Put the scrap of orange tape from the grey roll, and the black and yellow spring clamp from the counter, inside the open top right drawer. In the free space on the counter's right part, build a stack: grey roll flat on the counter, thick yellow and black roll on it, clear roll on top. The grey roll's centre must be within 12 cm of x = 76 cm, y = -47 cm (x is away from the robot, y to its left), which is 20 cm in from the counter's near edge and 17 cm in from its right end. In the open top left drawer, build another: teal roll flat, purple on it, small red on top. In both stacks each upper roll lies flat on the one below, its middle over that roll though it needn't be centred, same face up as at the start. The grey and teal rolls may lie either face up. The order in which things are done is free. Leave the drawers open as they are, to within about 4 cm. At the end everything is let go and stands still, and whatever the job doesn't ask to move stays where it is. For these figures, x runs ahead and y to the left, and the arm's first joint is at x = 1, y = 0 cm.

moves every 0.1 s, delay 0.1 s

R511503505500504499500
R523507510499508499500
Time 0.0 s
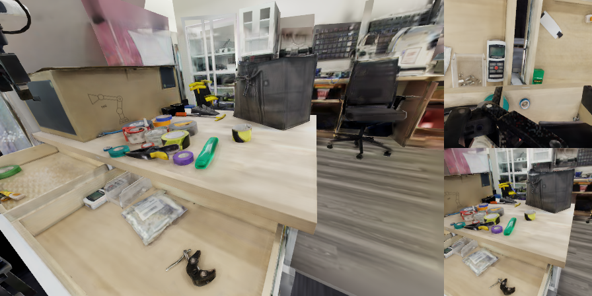C527 R364509355481597514410477538088e330421239

R547514520498519497500
R568519529496529496500
R583522536493539495500
R590525541491546495500
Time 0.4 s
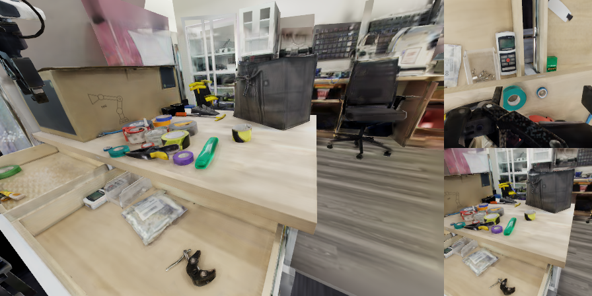C527 R375512359486598516419479555088e332420245

R590525543490549496500
R588526544490551496500
R586531544489551497500
R585537544489552498500
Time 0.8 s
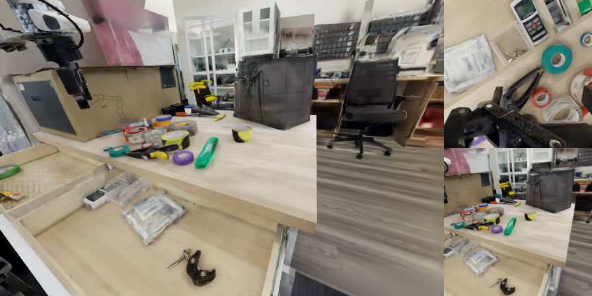C527 R400520369496599511455488588088e341421264

R575550539490548500500
R565561534491543501500
R546557523492532501500
R531548517494523500500
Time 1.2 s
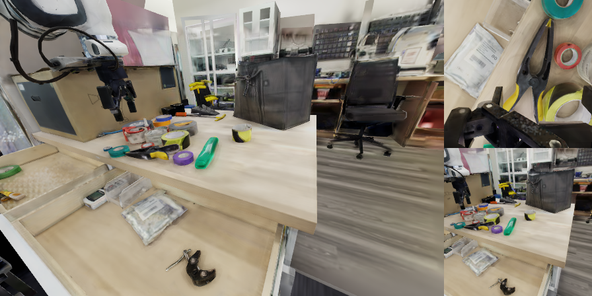C527 R419535378499600503500497600088e353428283

R518527512497513499500
R511509508499507498500
R508496505500504498500
R507492504500503498500
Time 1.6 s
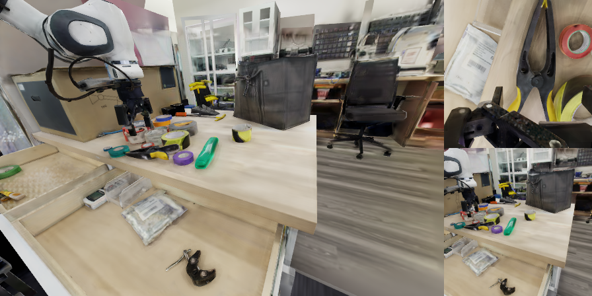C527 R423547381498600499513501599088e358434292

R506492502
R505494501
R503496500
R502497499
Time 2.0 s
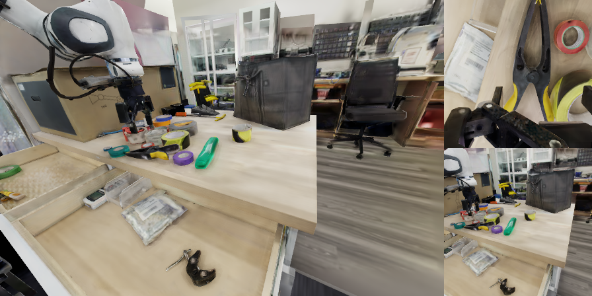C527 R425545382499600500516500599088e358434293

R500499498
R499499498
hold
hold
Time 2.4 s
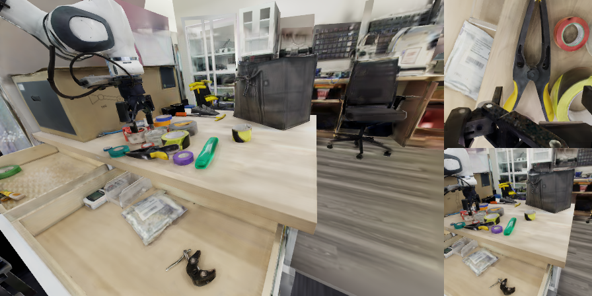C527 R425545382500600499516501599088e358434293

hold
hold
R498513500500501500500
R497526500500503500500
R497543500
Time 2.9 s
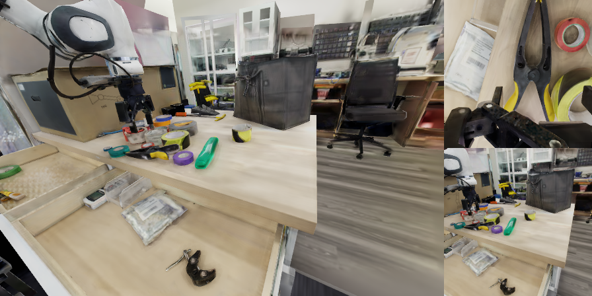C527 R425545381499600499517501599088e358435293

R497556501
R499555501
R499547502
R500537503503501500500
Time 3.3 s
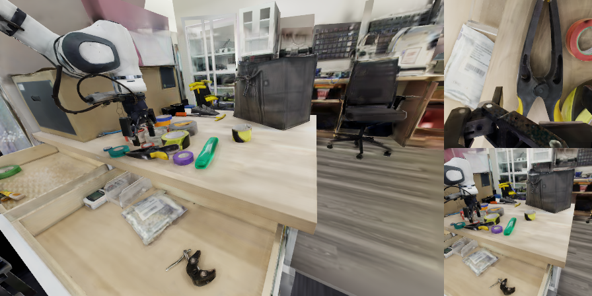C527 R424558381499600497518503598088e360438297

R500529503503501500500
R499519503503501500500
R498512503503501500500
R498507503504501500500
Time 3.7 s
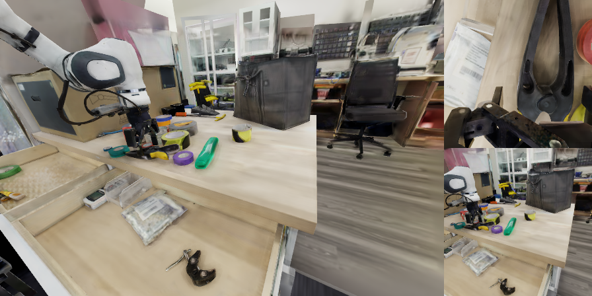C527 R424566381500600496518504598088e362441300

R498504503504502500500
R498504502503502501500
R497504501503501501500
R497504501
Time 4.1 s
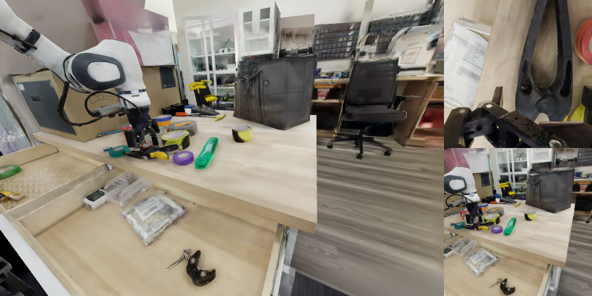C527 R424566381500600497519503598088e362441300

R498503500
R498501500
hold
hold
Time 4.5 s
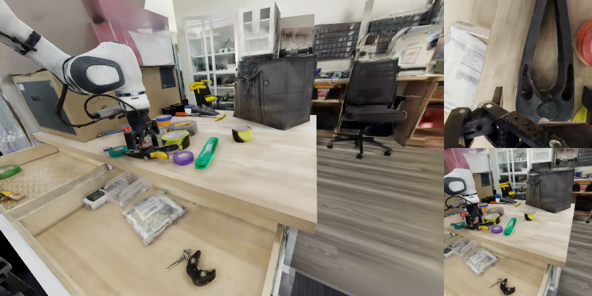C527 R424568381500600499520501598088e362441300

hold
hold
hold
hold
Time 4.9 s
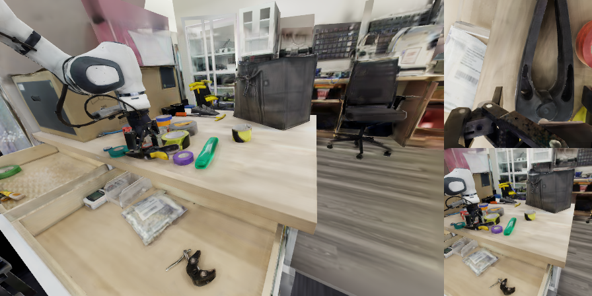C527 R424568382500600499519501598088e362441300

hold
R500498500500500500460
R500498500500500500460
R500499500500500500460
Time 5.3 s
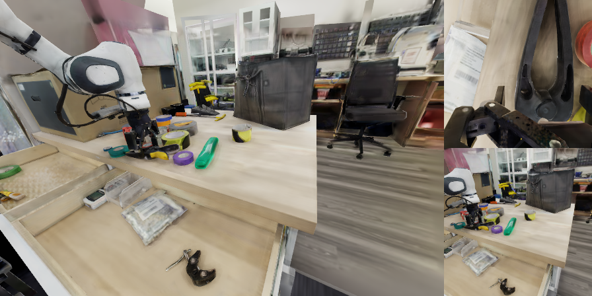C527 R424568382500600499519501598084e362441300

R500499499500500500460
R500499499500500500460
R500499499500501500460
R500499499500501500460
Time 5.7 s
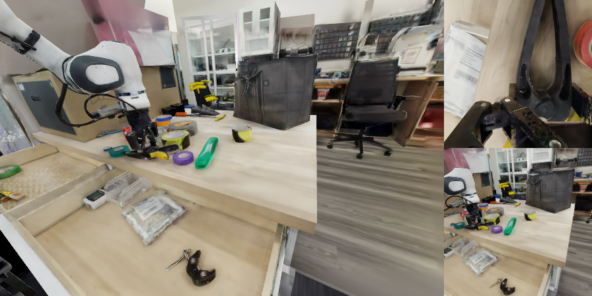C527 R424567382500600500519500598061e362441300

R500499499500501500460
R500495499
R500492499
R500481499
R499473499
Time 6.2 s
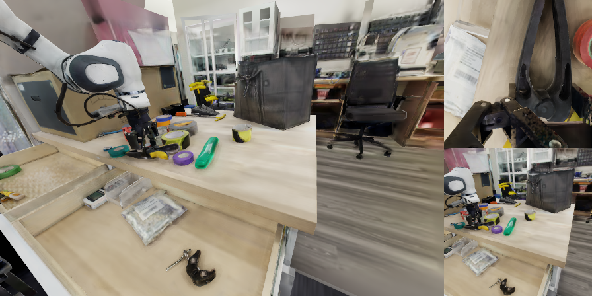C527 R424567382500600500519500598061e362441300

R499468498
R499467498
R500476497
R501486497
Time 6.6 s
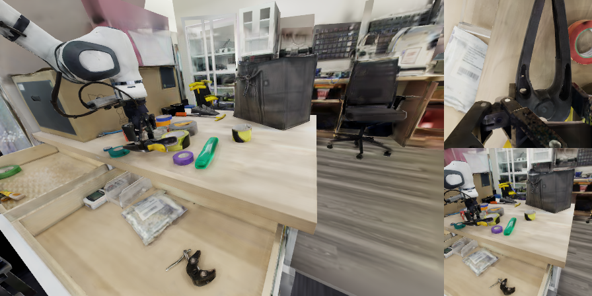C527 R424558382500600501519499598061e360438297

R501495497
R502500497
R502501497
R503500498
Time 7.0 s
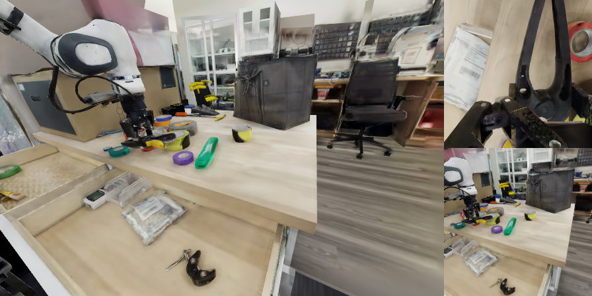C527 R423556382499600501519499598061e359437296

R503500499
R502500500
R502500501
R502500502
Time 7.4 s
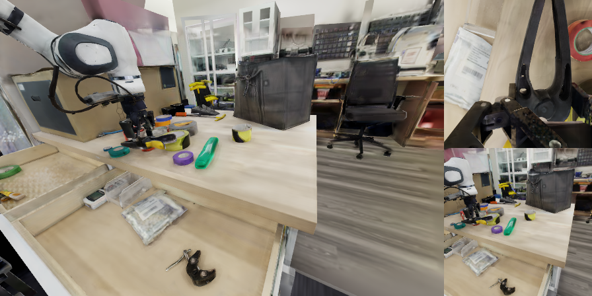C527 R423556381499600500520500598061e359437296

R501500502
R501500502
R501500502
R501500502
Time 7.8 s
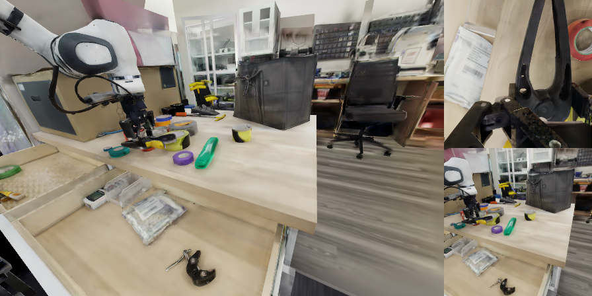C527 R424556381500600500520500598061e359437296

hold
hold
hold
hold
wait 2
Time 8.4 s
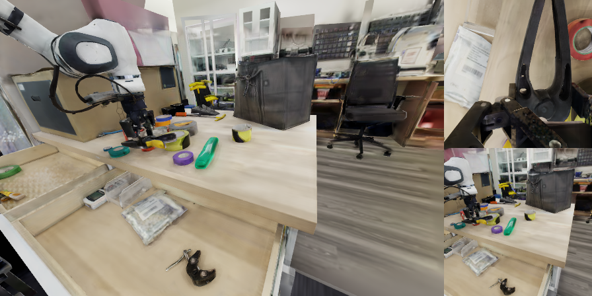C527 R424556381500600500520500598061e359437296

hold
hold
R497491496
R494482491500501500490
R482483473500504500490
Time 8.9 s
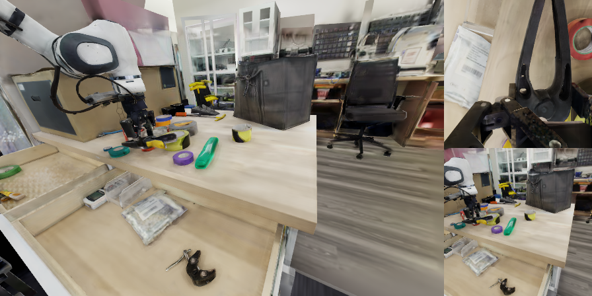C527 R424556382500600499520501598061e359437296

R470485455500507500490
R455498434500511500490
R444510420501514500490
R439523414502516500490
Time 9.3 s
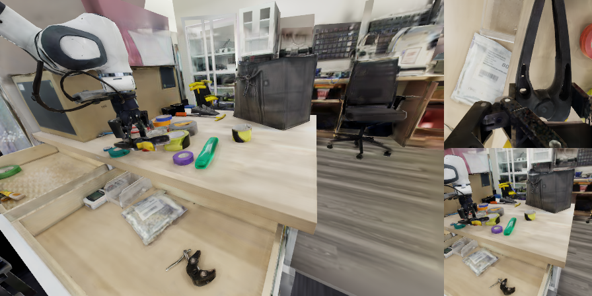C527 R419555372499600497527503596061e356432290

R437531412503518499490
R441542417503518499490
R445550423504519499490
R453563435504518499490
